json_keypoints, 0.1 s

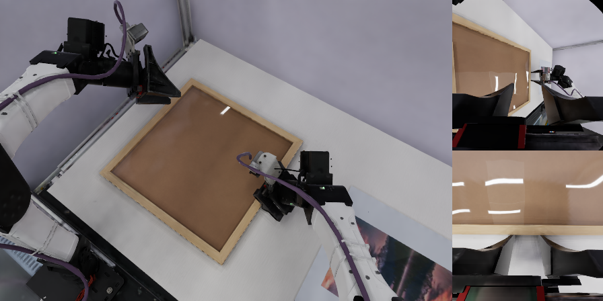R 399 33 18, 0 64 -76, 100 -1 0, 58. L 412 342 213, 69 -58 -44, 1 -59 81, 70. Camera 137 -6 756, 37 26 -89, 57 -82 0
{"right": {"points": [398.3, -44.7, 110.1, 359.6, 33.1, 18.6, 437.6, 32.3, 18.2]}, "left": {"points": [329.4, 411.4, 265.5, 412.2, 315.0, 249.2, 411.3, 368.1, 176.9]}}

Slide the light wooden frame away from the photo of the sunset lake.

{"right": {"points": [397.2, -72.4, 130.5, 356.9, 6.2, 40.4, 435.1, 6.1, 39.2]}, "left": {"points": [329.5, 411.4, 265.5, 412.3, 314.9, 249.3, 411.3, 368.3, 176.7]}}
